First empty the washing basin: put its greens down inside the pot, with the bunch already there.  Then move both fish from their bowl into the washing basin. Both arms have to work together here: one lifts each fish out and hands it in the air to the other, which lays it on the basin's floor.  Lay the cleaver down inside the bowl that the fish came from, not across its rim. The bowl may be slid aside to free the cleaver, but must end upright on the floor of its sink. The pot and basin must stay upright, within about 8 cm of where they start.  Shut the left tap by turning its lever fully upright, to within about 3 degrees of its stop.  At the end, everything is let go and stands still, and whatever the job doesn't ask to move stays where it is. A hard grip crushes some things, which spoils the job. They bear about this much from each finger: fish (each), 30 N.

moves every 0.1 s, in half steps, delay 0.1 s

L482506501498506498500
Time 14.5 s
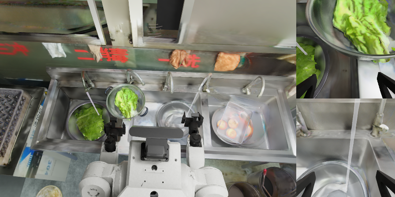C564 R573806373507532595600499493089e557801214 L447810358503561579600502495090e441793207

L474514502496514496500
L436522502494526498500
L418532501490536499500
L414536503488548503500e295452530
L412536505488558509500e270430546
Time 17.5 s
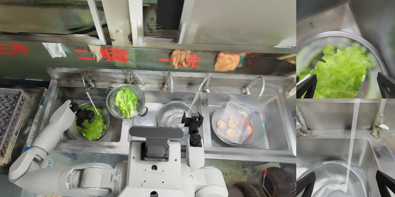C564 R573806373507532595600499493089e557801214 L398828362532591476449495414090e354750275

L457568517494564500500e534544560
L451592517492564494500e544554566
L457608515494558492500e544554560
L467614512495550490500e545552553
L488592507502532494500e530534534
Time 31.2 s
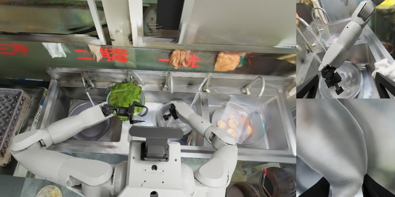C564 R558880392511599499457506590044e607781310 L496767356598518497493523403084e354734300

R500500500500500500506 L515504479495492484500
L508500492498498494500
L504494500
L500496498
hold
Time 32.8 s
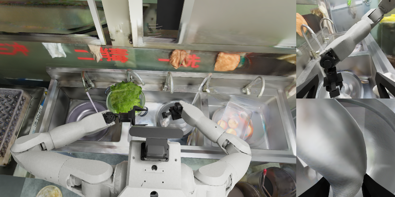C564 R546847377481598502480495598043e624776295 L499768352600507502501520402084e354738297

R464400436499520546500
R465398446497516548500e533498418
R467402454495510550500e524500426
R461402456493508554500
R457400452493504556500
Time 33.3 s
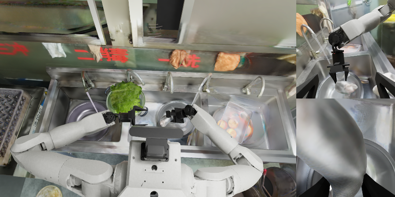C564 R539824368446584505497492600043e633775278 L499768352600507502501520402084e354738297

R459406454493504553500
R458410460493506551500
R452412461491506553500
R444418461489504553500
R438424466487504553500
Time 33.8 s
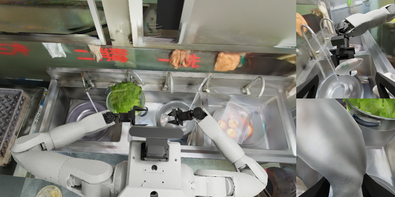C564 R528798358412548504506501600043e632778264 L499768352600507502501520402084e354738297

R428428466485504553500
R426430468483506553500
R434440474485504547500e430558462
R443446477486504541500e430552464
R459458486490504531500
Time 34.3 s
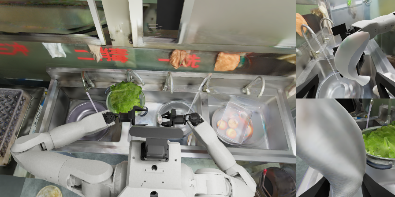C564 R512784351401510505507518598043e621788255 L499768352600507502501520402084e354738297

R471466488493502522500
R486480497499500512500
R496484500
R500488502
R500490502
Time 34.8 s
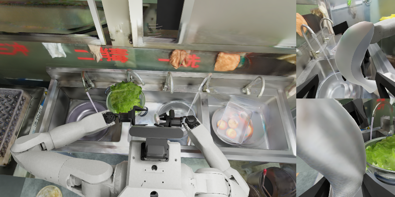C564 R509781349400502505506522597043e615793252 L499768352600507502501520402084e354738297

R500490502
R500490502
R500490502
R500492502
R498496500
hold
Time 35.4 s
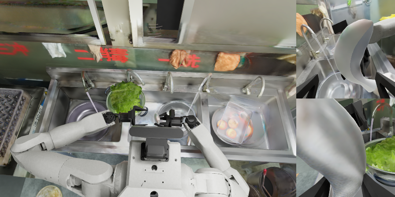C564 R509780350400501506506521598043e615793252 L499768352600507502501520402084e354738298

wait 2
L514496497506500500500
L528492492512500497500
L545488489516502497500
L559486484516502497500
L561490488508502498500
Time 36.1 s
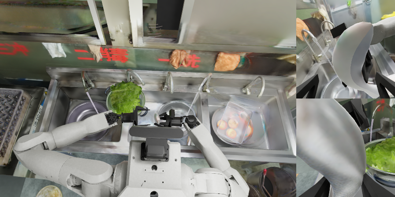C564 R509780350400500506506521598043e615793252 L504766351600505503502528404084e356740300

L558496493
L548500499
L540500500
L522502501502500500495
L508502502502500500495e506514500
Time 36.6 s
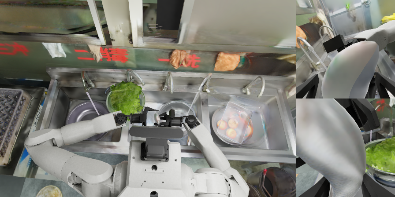C564 R509780350400500506506521598043e615793252 L516764349600503502501531405083e362748307

L500504502500500502492e502508496
L498506502500500502492
L498506500500500502492
L500504502500498500492
L500502502500500500492
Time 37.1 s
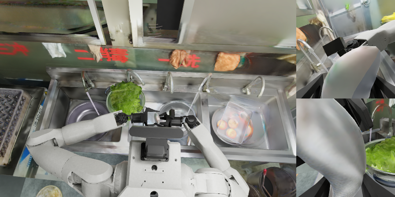C564 R509780350400500506506521598043e615793252 L517764349600503501500532405067e363749307

L500502504500500500492
L498502504500498500492
L498502504500498500492
L500502502498498500492
L500500502498500500495
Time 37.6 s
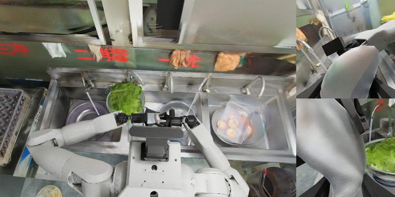C564 R509780350400501506506521598043e615793252 L517764349600503501500532405059e363749307

L500502502500500502495
L500502500500500502506
hold
hold
hold
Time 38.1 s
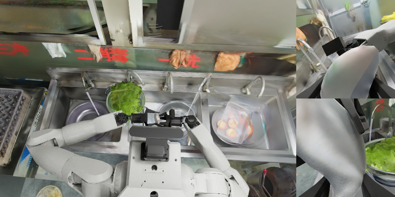C564 R509780350400501506506521598043e615793252 L517764349600504501500532405059e363749307

R500498500500500500526
R500498500500500500526
R500500502500502500516
R502506506 L502492496
R502508506 L500492498
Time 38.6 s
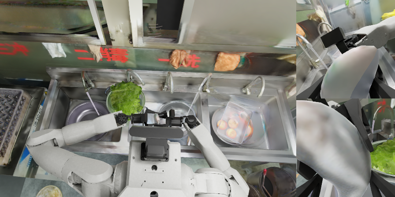C564 R508779349400499505505521598068e615793252 L516767350600506502500530405059e363749307

R502506504 L500494500
R502504504 L500494500
R520504501 L482494499
R538502500 L464496498
R566510498500500494500 L426500498498500502500
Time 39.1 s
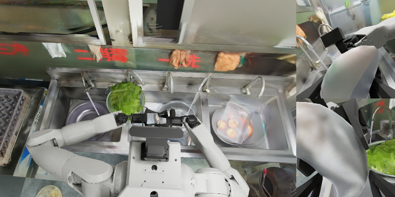C564 R511777350400498506506520598068e617791252 L514766349600505501500532405059e361747304

R584522497497500488500 L402506502498500506500
R560520498497500490500 L426506502498498506500
R540536506497500478500 L422516505495500518500
R518530503497500482500 L444512499495504516500
R527538508497500476500 L420516501495506522500
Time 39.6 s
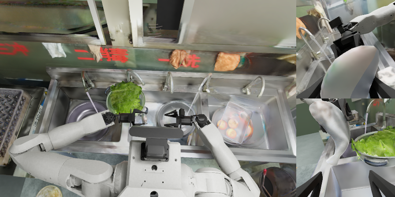C564 R524782351401508507508520598068e625785250 L497768349599513500496529404059e352735295

R522526507499500482500 L434512510495500518500
R535542516498500468495 L406522510494502528500
R543564521495502452495 L378534511490504539500
R556574531497502444493 L360536510489508545500
R560570532497502444500 L353534517491504547500
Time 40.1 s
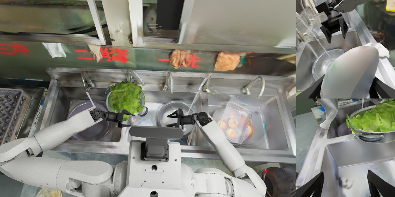C564 R531794353407536506513520597063e632779255 L475774348593536490482520404059e346723286

R558568533497500444494 L355538521493506547500
R554566531497496444500 L359542514493510547500
R554562531497492446500 L365550518499516544500
R554560531499490446500 L373558522504522542500
R552558529497484444500 L397564526512530533500
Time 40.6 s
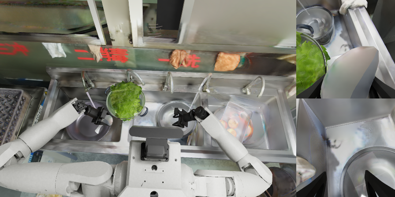C564 R543812359433574501518515597056e638771268 L439785352568570479465506406059e344714279

R550556529497480442500 L418568531518536527500
R550558531496478438500e492478597 L436568530520540525500
R554562535496474434500e484480603 L444568527519542523500
R556566535494472430500e477480612 L445568523517542523500
R558570537494470426500e471480618 L443570525519542523500e511542519
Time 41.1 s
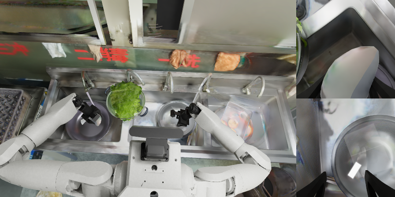C564 R552825361465593490510514599056e638767282 L417802359539588475433509426059e345719284

R556572539493468422500e463478624 L442574528519542523500e511544513
R561574540493468420500e456476629 L432590528524548525500e511546511
R559568543495470424500e455476623 L419628527528556530500e515554511
R557562543496472428500e453476615 L425644526528554530500e517560513
R544568539499478442500e453486593 L451652523525546523500e521566515
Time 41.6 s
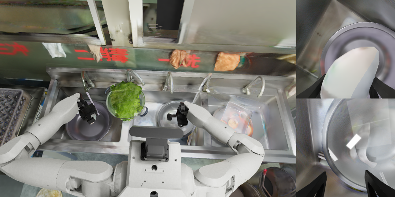C564 R560839363508598481498519598056e632765299 L401820370512598487409506458059e348728288

R532574536502484458500e456500569 L467658522523538519500e525572515
R516562527503492478500e466508538 L483646513515526511500e527572516
R501544512 L492632504508514506500
R496522502 L502590500
R504512496 L502556498
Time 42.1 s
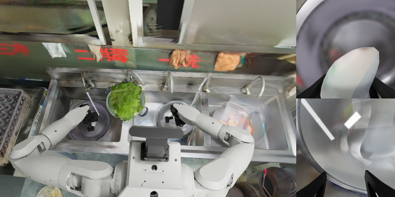C564 R562851368527595484493519598056e625766310 L397850372502600497403501478059e352741290

R504504498 L502522504
L496506506502498502505
L494502502
L494502500500498504505
L492504498
